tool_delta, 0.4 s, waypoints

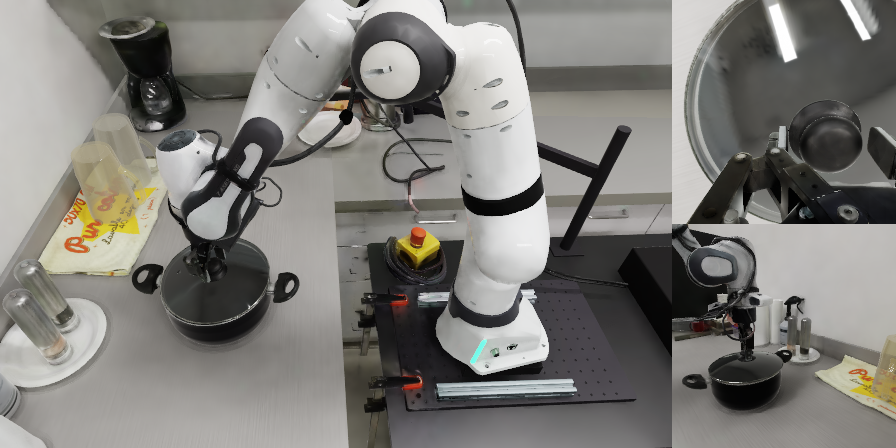R -273 784 671, 0 100 1, -31 1 -95, 66. Camera 929, 0 70 72, 100 0 0

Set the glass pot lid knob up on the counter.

R501501500500500500441
